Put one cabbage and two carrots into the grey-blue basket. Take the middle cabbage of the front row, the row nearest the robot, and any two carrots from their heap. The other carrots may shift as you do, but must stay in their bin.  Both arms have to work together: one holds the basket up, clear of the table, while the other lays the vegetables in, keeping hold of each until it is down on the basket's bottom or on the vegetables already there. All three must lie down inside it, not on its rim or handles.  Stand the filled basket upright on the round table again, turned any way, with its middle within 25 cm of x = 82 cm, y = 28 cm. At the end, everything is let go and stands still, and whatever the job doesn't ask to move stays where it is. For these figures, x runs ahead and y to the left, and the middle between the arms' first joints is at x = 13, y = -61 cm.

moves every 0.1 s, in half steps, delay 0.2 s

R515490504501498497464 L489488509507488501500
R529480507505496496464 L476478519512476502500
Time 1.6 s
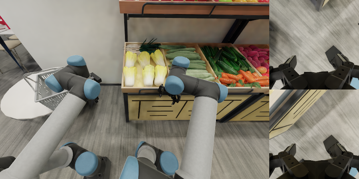C546 R558637360500600499574499433085 L432638363500600498575499434085

R561460515509492492465 L465470526519468503500
R582446519512490488479 L465470524519466503500
R609428527517488484493 L453460533524456505500
R624420530518486481500 L442448542528444505500
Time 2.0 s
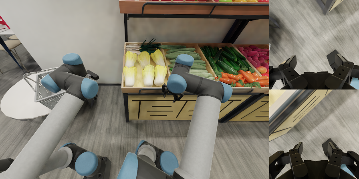C546 R569629363506600505578499437049 L426633367498599510586507450085

R633418532520484481500 L432440549533436506500
R636420533518484481500 L432440549535434505500
R642432531518486481500 L431442547535436505500
R646440531516486480500 L432442549535436507500
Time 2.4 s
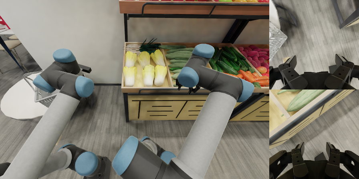C546 R593614368517597519583496444049 L415622376487595527598516489085

R651458529512486482500 L431440547534436507500
R654468530509486481500 L432440549535434507500
R658480528507488482500 L431440547535436505500
R659484526507488482500 L432442549535436505500
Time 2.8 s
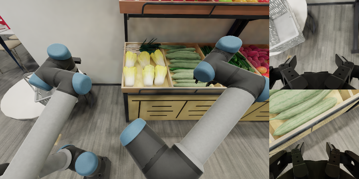C546 R617606373525593527586491451049 L404612383472588538594518528085

R659486526508488483500 L431442547533436506500
R659486526507488482500 L433442546533434506500
R658486528507488482500 L444452537528446505500
R659488526506488482500 L456462530521458504500
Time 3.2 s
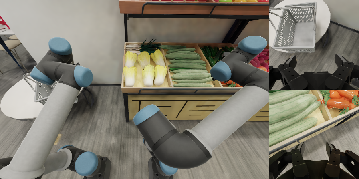C546 R646603378534588534588483456049 L392601392453578541574510566085

R657488526506488482500 L465472524517468504500
R656488525507488482500 L465472524517468504500
R636488523506490484500 L477484517510480502500
R617492520505490487500 L490494507504490500500
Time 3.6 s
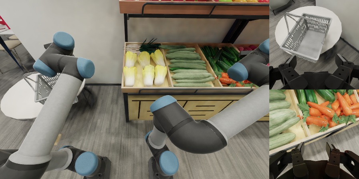C546 R675600383542582540589473462049 L385594397442571539556501583085

R590494516502492490500
R575496513503494492500
R542498506 L498504501
R519502503 L498504501
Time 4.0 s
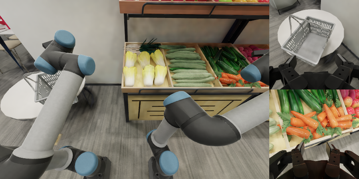C546 R694598386545577545588468466049 L383593398440571538553499585085

R502504499
R500504500
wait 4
R518510507498494501500 L481508512503490501475
R535516516497490499500 L465514524504478500475
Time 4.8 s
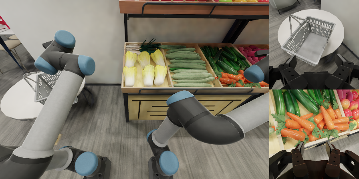C546 R696598386545577545588468467049 L383594398440571537552500585084

R570530531495480498500 L437522542509462501478
R589538540492474497500 L427524548511454500494
R620550551490466498500 L401534564513442501500
R631556557490464498500 L389538571515432500500
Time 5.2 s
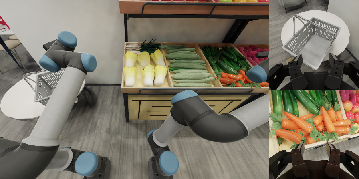C546 R708604392540578548592465480049 L372598405432569525531495595060

R622554552492466497500 L377542579517426499500
R602546546492472497500 L378542580520426500500
R572532530495480498500 L381542579518428501500
R553522523495486498500 L386540575518430501500
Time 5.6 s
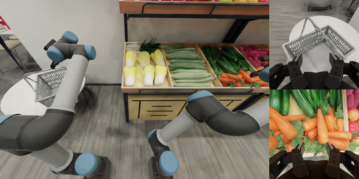C546 R729613401532580551593463500049 L350606419426568500486485598060

R524512511497492499500 L417528555513448499500
R510506504 L442520538511464500500
L463514526506476499500
L463514525506478499500
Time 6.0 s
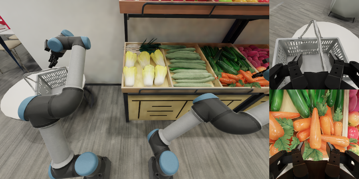C546 R734615403530580551593463505049 L336611428429568483458478588060

L478508516504486498500
L492504506
hold
hold
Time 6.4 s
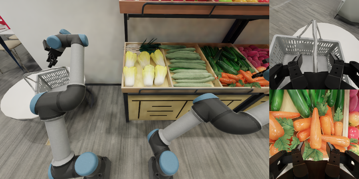C546 R734615403529581551593463505049 L332613432431569477449476583060

hold
hold
R505512507501500502500 L490508498497500499500
R510522513502498504500 L479516496494500496500
R521544528503498507500 L459536489486500493500
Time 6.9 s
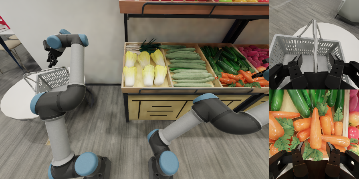C546 R734616404529581552593463505049 L331614431431569477449477583060

R526558537504496509500 L446550486482502488500
R525558537504498509500 L447554483480502489500
R517546530501498506500 L454548485483500490500
R510534524 L466538486486500493500
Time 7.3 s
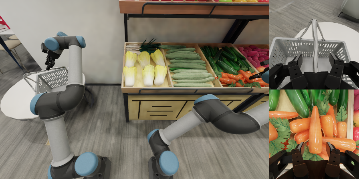C546 R738625408524581554594468506049 L323621429435570471449488585060

R507530521499498503500 L470532487488500492500
R504518514 L484520494493500494500
R501508508 L493510499
hold
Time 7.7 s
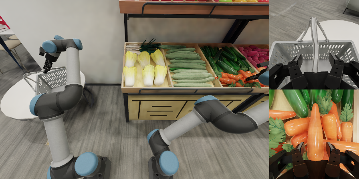C546 R740630412522582553595469507049 L318627427438571466448497586060

hold
hold
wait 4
R500500500500500500460 L499500498500500500460
R500500500500500500460 L499500498500500500460
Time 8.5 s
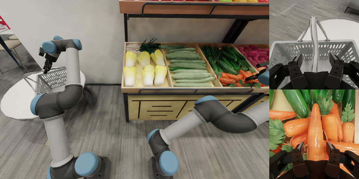C546 R740630412522582553595469507049 L318627427438571465448497585060

R500500500500500500460 L500498500500500500460
R500500500500500500465 L500496500501500502460
R500500500500500500467 L500498500501500502475
R500502500500500500467 L502500499500500500482
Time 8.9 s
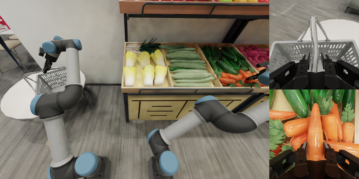C546 R740630412522582553595469507033 L318627427438571465448497585018

R500500500500500500467 L502500499500500500482
L500500500500500500482
hold
hold
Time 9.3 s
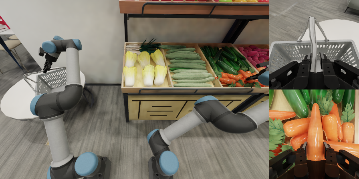C546 R740630412522581554595469507033 L318627427438571465448496585018

hold
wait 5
R495486489 L509486492
R491472480501502497490 L518472481
R469444463502502495490 L534448468500502500490
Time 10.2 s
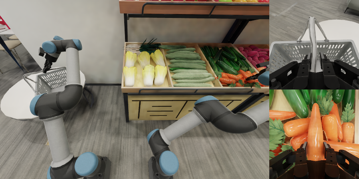C546 R740630412522582553595470507033 L318627427438571465448497585018

R451424451501502493490 L545434457
R418406441501500493490 L557436456500512500490
R400402438501498491490 L563448460502520499490
R368424456498492494490 L571464468502532499490
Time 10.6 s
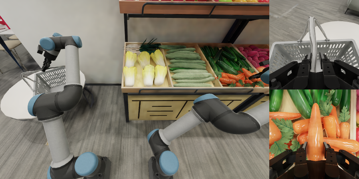C546 R732618405525581554594467506032 L325618420438570466450497586018

R354446473496488500490 L574470470503536501490
R341474494493484505490 L581478472501542502490
R340484501493482505490 L585478470501546502490
R336492507492480506490 L595478468500552500490
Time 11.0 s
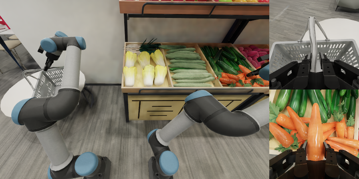C546 R703608399521582553593467514032 L340613414431571483473497596017

R337492505492480506490 L601476466500556500490
R337492505492480506490 L606476463500558500490
R337494505492480506490 L606478463503560501490
R335494505492480508490 L609480464503560501490
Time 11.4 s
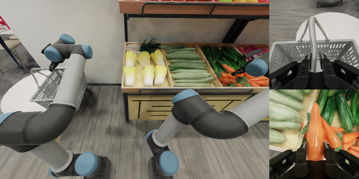C546 R677607400512585551592471526032 L356610409430571504503497600017

R337494505492482508490 L609480464502558499490
R337492505492480506490 L609480464500558500490
R337494505492476506490 L609480464500558500490
R336494503493472505490 L609480464500560500490
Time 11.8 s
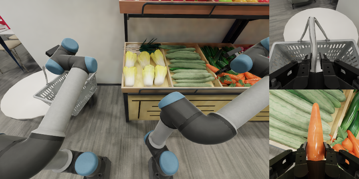C546 R647606401502588548590477538032 L375607403436571530539497592017

R338494502495470504490 L609480464500558500490
R336492503495468504490 L609482464500558500490
R336492503495466504490 L611482464502558499490
R336492503497464503490 L599484467502554499490
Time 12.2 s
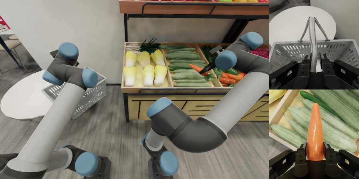C546 R617605402491590543582482555032 L395603397451571551570497572017

R337494500496464502490 L587486469502548499490
R337494500497462503490 L576488474500540500490
R335494501497464503490 L572488476500538500490
R336494503497464503490 L544492486500522500490
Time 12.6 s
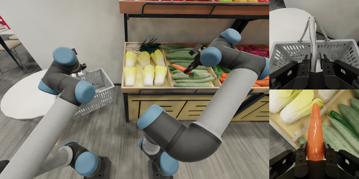C546 R584604403478590537565485574032 L413600391471571564590497544017

R335494501497464503490 L518496492502510499490
R338494502495462504490
R338494502495462504490
R338494508494462502490
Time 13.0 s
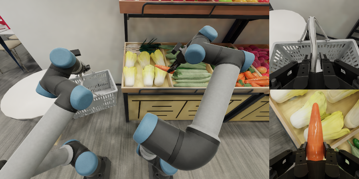C546 R558604403469590530549488586032 L417600390476571566593496538017

R338498508494462502490
R340500512493462503490
R341502514493462505490
R340502516493460505490
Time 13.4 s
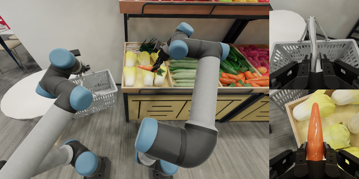C546 R525604405461591516524493597032 L417600389476571567593496538018

R339502514493460505490
R340504512493462503490
R339506510493466503490
R339510506495470504490
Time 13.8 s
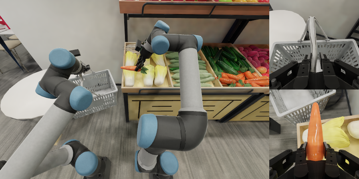C546 R499604407457590503503498600032 L417600389476571567593496538018

R340512501496472506490
R340516497498476505490
R340516497498478505490
R355516497500482504490
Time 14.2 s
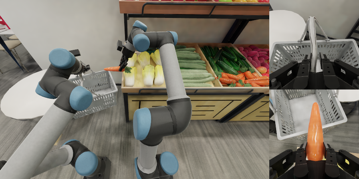C546 R470606408455589492484500599032 L417600389476571567593496538018

R370514497500484504490
R407510496500488504490
R432506499499492503490
R470502500
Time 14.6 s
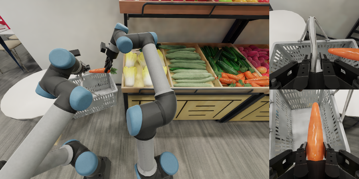C546 R445610407454588487473500596032 L417600389476571567593496538018

R486500502
hold
hold
hold
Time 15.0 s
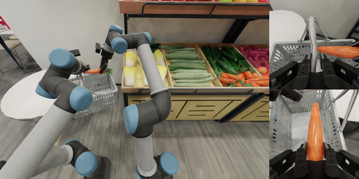C546 R442610407453587486472501596032 L417600389476571567593496538018

hold
R485508491499496507490
R471518482497494512490
R445538469494488522490
R433548461493486525490
R443574463497488514490
R461588471503496501490
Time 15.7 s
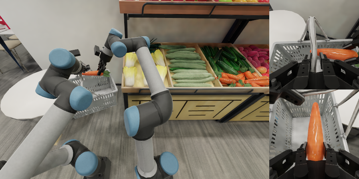C546 R434616402445581480467501594032 L417600389476571567593496538018

R488604483509502485490
R501606491511506480490
R506604499511508476490
R503600501512510477490
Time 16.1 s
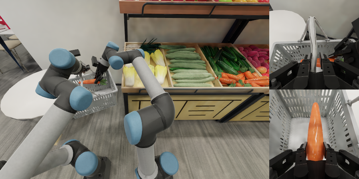C546 R429634399449584482466499594032 L417600389476571567593496538018

R498590505510512478490
R497586508509512481490
R492578512507514482490
R493578514506514484490
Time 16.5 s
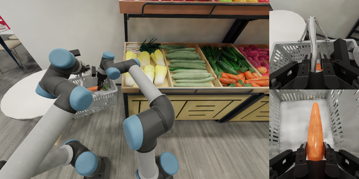C546 R429651400461592491473497596032 L417600389476571567593496538018

R493568514505512487490
R494560511504510490490
R496534506503506492490
R498516501
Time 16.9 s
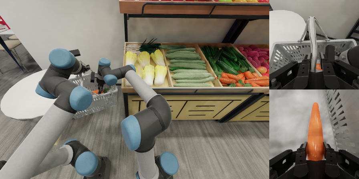C546 R428664403469595498480496598032 L417600389476571567593496538018

hold
hold
R500504500
R500506500
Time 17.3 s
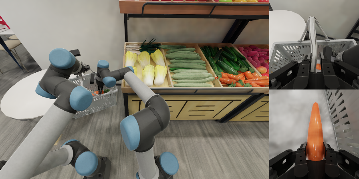C546 R428665403470595499481495598032 L417600389476571567593496538018

R500508500
R500508500
R500508500
R500508500
R500506500
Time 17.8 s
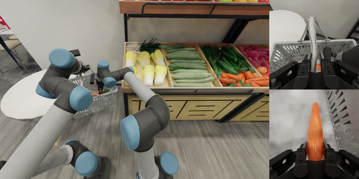C546 R428667403470595499481495598032 L417600389476571567593496538018

R500506500
R500506500
R500508500
R500508500
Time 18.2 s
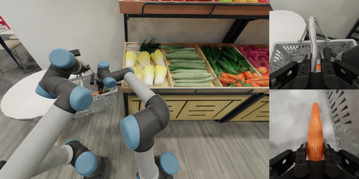C546 R428667403470595499481495598032 L417600389476571567593496538018

R500508500
R500508500
R500506500
R500508500
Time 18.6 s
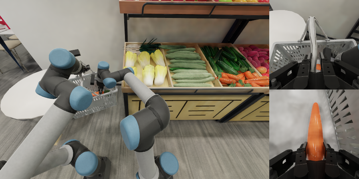C546 R428668403470595499481495598032 L417600389476571567593496538018

R500500500
hold
hold
hold
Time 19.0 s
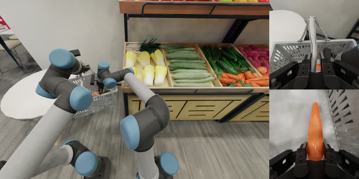C546 R428668403470595499481495598032 L417600389476571567593496538018

R500504500
R500504500
hold
hold
hold
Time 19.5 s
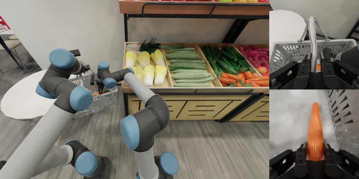C546 R428668403470595499481495598032 L417600389476571567593496538018

hold
R500502500500500500516
R500502500500500500516
R503482497499498503516
R507462495498494505512
R511424491496490510500
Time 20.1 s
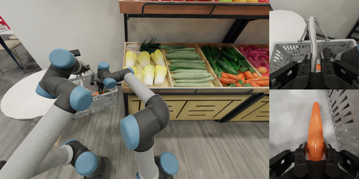C546 R428668403470595498481496598048 L417600389476571567593496538018

R515400489494486516500
R522370491493486518500
R528360495494486516500
R539342505495490513500
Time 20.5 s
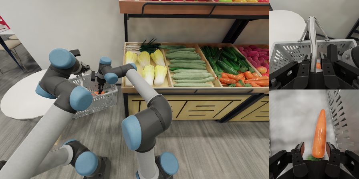C546 R431650400462592491473499596049 L417600389476571567593496538018

R546336511497492512500
R571342518498500510500
R590356518498504505500
R625390518500514500500
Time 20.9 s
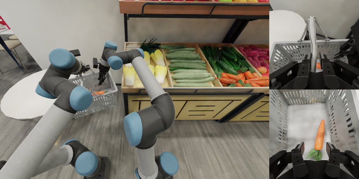C546 R438626402457589486469499595049 L417600389476571567593496538018

R642412518502518499500
R659440517503524497500
R663444515503524497500
R667456509506526493500
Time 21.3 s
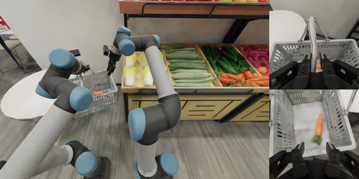C546 R463610406456589490479500598049 L417600389476571567593496538018

R667462505507528495500
R669474498509528496500
R671480492512528497500
R670490486514528496500
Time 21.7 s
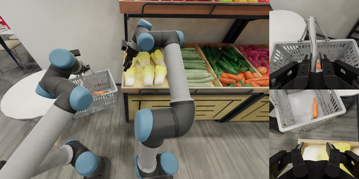C546 R497603407459591502498497600049 L417600389476571567593496538018

R670494482514530496500
R669498482514530496500
R669498482514528496500
R670498486514528496500
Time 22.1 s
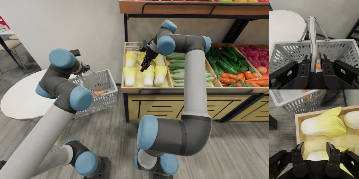C546 R524603405462591515515490598049 L417600389476571567593496538018

R671498488511526495500
R670498491511526495500
R669500493508524494500
R669500493508524494500
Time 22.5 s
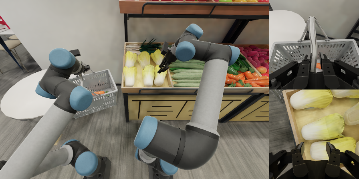C546 R559604403469591528532482593049 L417600389476571567593496538018

R668500496507524495500
R670500495507524495500
R669502498507524495500
R670500497507524495500
